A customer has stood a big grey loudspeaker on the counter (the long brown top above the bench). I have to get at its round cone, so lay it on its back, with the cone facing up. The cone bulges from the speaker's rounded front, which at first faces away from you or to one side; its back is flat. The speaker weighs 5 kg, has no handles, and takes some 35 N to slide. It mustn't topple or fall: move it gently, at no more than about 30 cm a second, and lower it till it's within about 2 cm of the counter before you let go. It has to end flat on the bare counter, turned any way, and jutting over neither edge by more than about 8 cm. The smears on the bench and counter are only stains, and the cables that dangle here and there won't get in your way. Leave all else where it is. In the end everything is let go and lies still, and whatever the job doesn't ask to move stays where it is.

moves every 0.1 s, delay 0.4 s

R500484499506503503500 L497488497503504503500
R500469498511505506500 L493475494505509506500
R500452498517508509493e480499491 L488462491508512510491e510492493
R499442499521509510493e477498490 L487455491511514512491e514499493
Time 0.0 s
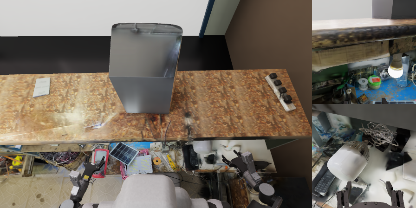C563 R609760298472558576594499535070e577735186 L421756295526526593597499474070e415697166

R498440497521508510490 L482446495516510511486
R496436500523507510493 L482443497517510510491
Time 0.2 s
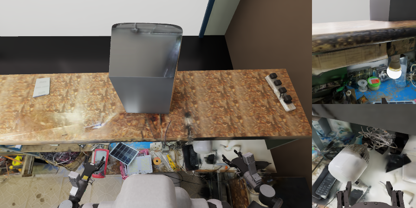C563 R608756298471553580594501533070e575735186 L421753295529524593595502470070e415696165

R493433505524504510490e483508506 L486443503518507508486e507520502
R490433508524502509493e490506506 L489444509520504506490e508533505
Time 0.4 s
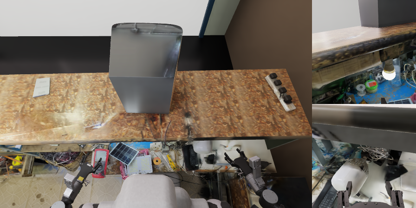C563 R608745298472539588596504528067e571735185 L420745292537521590591510460065e416694164

R486438513520499508489 L492442520523497502484
R482438518520497507492 L496446526523493499488
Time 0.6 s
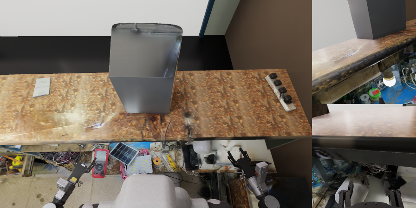C563 R607732298474523594597508524061e566736185 L417734291543513589587522455057e417695164

R477440525519493506487 L504452533522490496483
R472443530517489505491e525514531 L507457538521489494489
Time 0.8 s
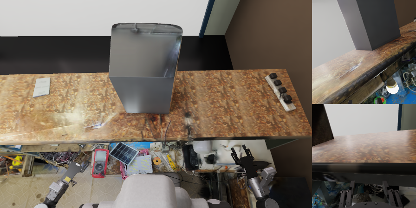C563 R605718299475504597596512524055e562738187 L415723292547505588583532454049e418698165

R467449537513486503487e538511534 L512461543517492493483
R463456541509483501491 L514464547514495493488
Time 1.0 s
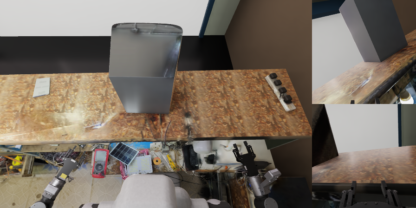C563 R603706302475490596595515526049e562741190 L412712296544492589584540462040e419705166

R459458540507482500486 L519471551506501494484
R457459537506483499490 L521477553500506494490
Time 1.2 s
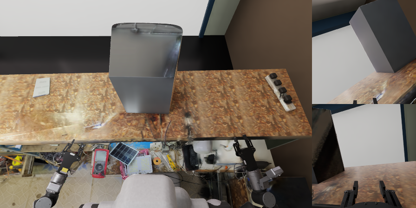C563 R598695307471477593593516533041e564744196 L412703304536478591587543475030e419713170

R452459531504484497485 L522486552492511496488
R449459526503485496490 L523493551487515497495
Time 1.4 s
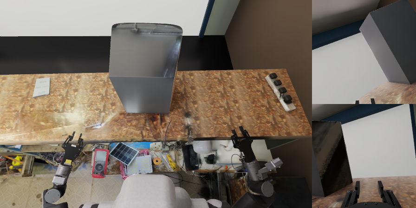C563 R591685314463469587589516544034e571746203 L413696313529467590590541486020e417722177

R445460516501487494488 L524498544484517499500
R442461509499488492493 L523501539483517501500
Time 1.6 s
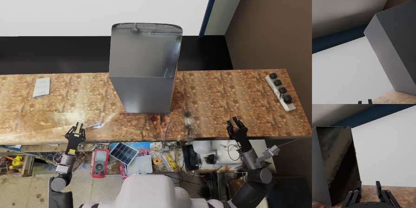C563 R583678322453465581583514554025e580747212 L416691323528464589592537486009e411728186

R439462498497490489490 L523502532484517502500
R438464491496492487495 L524503528484517503500
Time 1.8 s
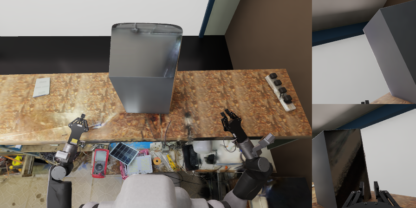C563 R573670328444465575577512563017e587746222 L420690334534469589592531475000e402728197

R438466485497494486500 L525505524484517505500
R438467484497496486500 L525505521484517506500
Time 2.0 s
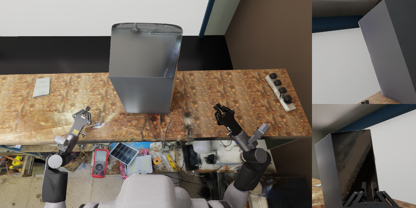C563 R562663331436468570571510570008e592743231 L425690342545479587588525461000e393724206

R437467485497497487500e531441551 L524505518485517508500
R437465486498498488500e541419539 L523505516485517509500
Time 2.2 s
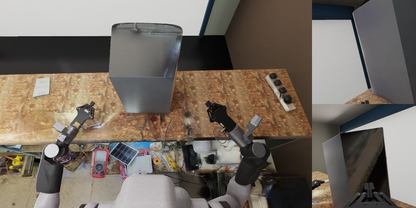C563 R550657330430476567567508574000e597739241 L429691349556489582583519447000e386718215

R443474495497502488500 L522502513487516508500
R446474498498504491500 L525499512489516507500
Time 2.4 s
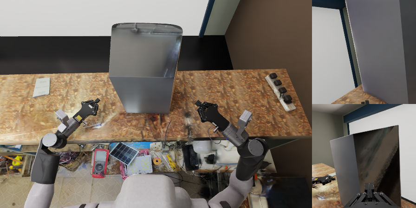C563 R538652328426485565565506576000e602732252 L435693353566500575575513435000e380710224

R454477500500505495500 L523494510493513505500
R460479500501504497500e483453537 L518495508494510504500
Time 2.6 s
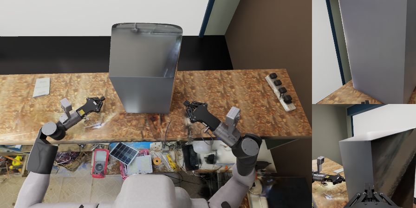C563 R525645324423493563563504577000e606721262 L440696356574512566565508425000e377703233

R476488498e489473520 L510497505497505502500
R491493497 L505496503
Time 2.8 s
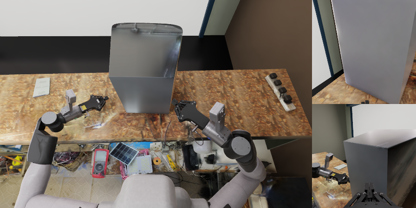C563 R515641324424501565565503576000e611706270 L444698358580523555556504417000e379703243

R499497499 L501498501
hold
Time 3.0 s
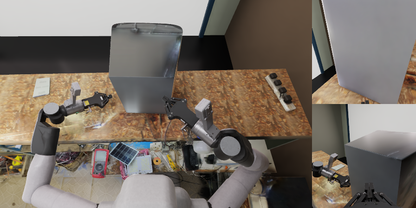C563 R506638325427503568568502573000e609695277 L448698359584529546548501412000e381704251

hold
hold
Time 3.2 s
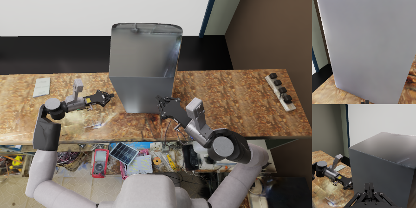C563 R502636324427503569569500573000e607690281 L450697360585531543546500411000e382704255

hold
hold
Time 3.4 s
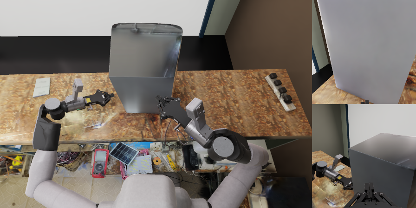C563 R502635324427503569569500573000e607690281 L450697360585531543546500411000e382704255

hold
R501500508504500503500 L505502497
R501499515507501507500 L511504493
R501503521508500510500 L517505488
R501503523510499511500 L517505487
R501507521507499509500 L514505488
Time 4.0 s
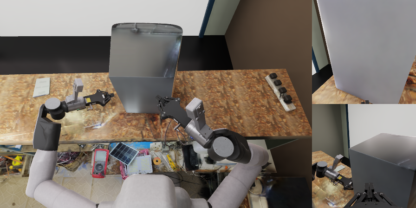C563 R503634325428501569569500572000e606691281 L450697360585531544546500411000e383704255

R500508518505500507500 L510504491
R500504514505501506500 L505502495
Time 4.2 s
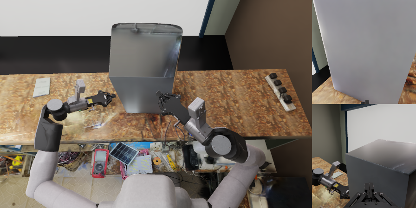C563 R503633328428492569570499572000e606696280 L453698359585530544546500411000e383705254

R500503511505501506500 L501500498
R500500508503503504500 L500498500
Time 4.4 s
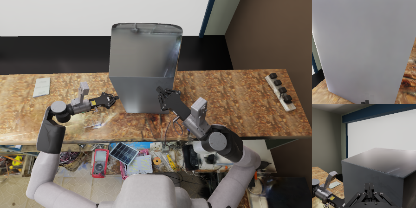C563 R503632332429481568569499572000e605703279 L457699357585530543545500411000e382706253

R499500507500505501500 L500497500
R499498509499507499500 L501496501
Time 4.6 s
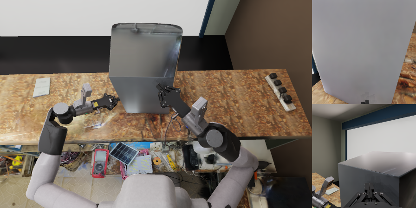C563 R503633336431474567570499571000e604707277 L459699356585530543545500411000e382707253

R499497509499508499500 L502496501
R500496509499505500500e488499512 L503496501
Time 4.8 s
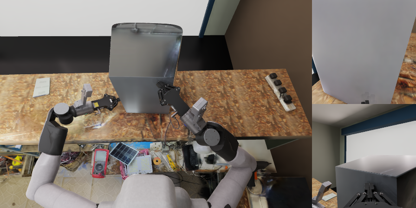C563 R503632337433469567571500571000e603709277 L459699355585530543545500411000e382707253

R500495510 L503496502
R500500500500500500500 L500500500
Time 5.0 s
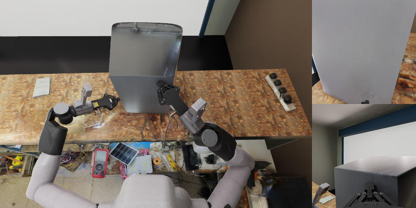C563 R503631338436468570573500568000e601709279 L459699356585531543546500411000e382707253

R500500500500500500500 L500500500
R500501498
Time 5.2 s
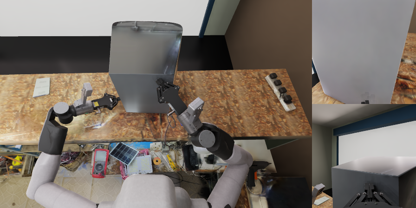C563 R503631339439469573577500564000e600708281 L460698356585531543545500411000e383707254

R502501503
R502501503
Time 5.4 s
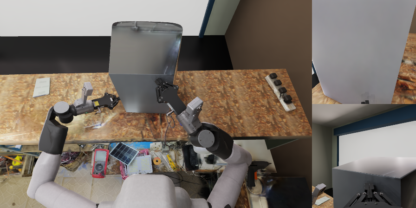C563 R502630339439469572576500565000e599708282 L460697356585531543545500411000e383707254

R502500503
R502500504
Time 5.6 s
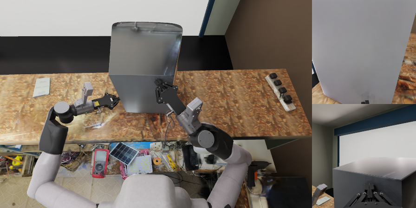C563 R502630338438469572576500565000e599708282 L460698356585531543545500411000e383707254

R502499505 L499499501
R502498506499503500500
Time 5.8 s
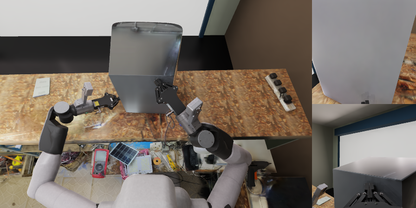C563 R502630338438469572576500565000e599708282 L460698356585531543545500411000e383707254

R502498507499504500500 L499499500
R503497507
R503497508
R504496510 L500498500
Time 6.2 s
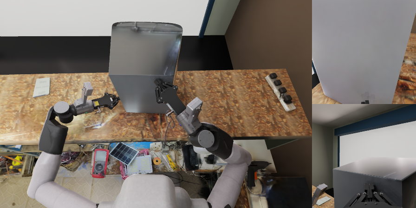C563 R502630339438469572576500565000e598708282 L460697356585531543546500411000e383707254

R504496510 L500498500
R504495511 L501496501
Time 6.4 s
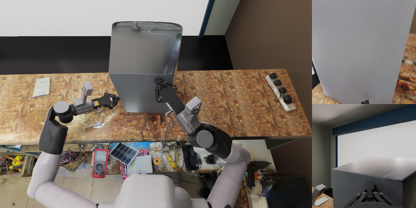C563 R502629339440469574577500564000e598707283 L460697356585531543546500411000e383707254

R505495513 L502496501
R506494514 L504495501
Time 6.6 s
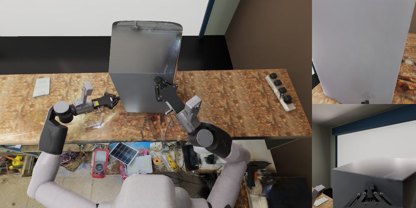C563 R502629340440469574577500564000e597707284 L460697356585531543546500411000e383707254

R508494515500500500500 L506495501
R511493516 L508495501
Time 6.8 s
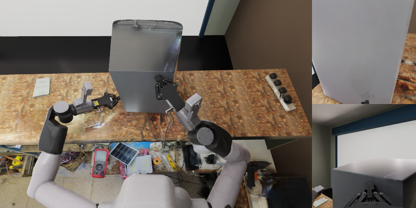C563 R502628341440469574577500564000e597706284 L460697356585531543546500411000e383706254

R513493517500499500500 L510494499
R517494517 L512495497
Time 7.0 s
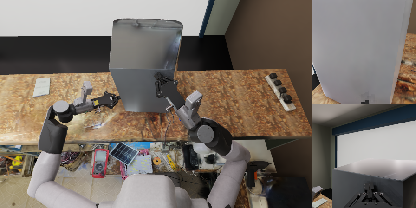C563 R502627343439469573577500564000e597705285 L460696356585531543546500411000e383706255

R521494518500501501500 L513495496
R524495518500502501500 L515496495
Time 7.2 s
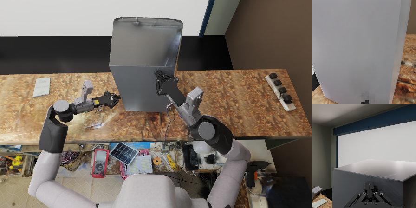C563 R502626345438469572576500565000e597705285 L461695357585531544546500411000e384707256

R525496518500502501500 L520496492
R521499514 L519498491
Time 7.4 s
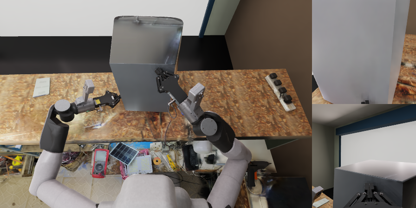C563 R502625347435470570574499568000e598704285 L463694357584531544546500411000e384707257

R519501511499501500500 L517499491500501500500
R517502510499500500500 L517500491
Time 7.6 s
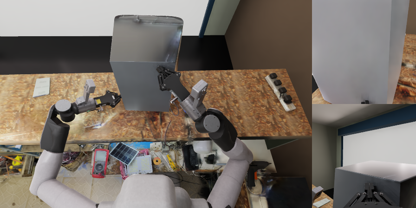C563 R505624348434469569573499569000e599704284 L464693357584531545547500412000e385707257

R518502511e503504495 L518500491500501499500
R517502511499500500500e502504496 L517500491
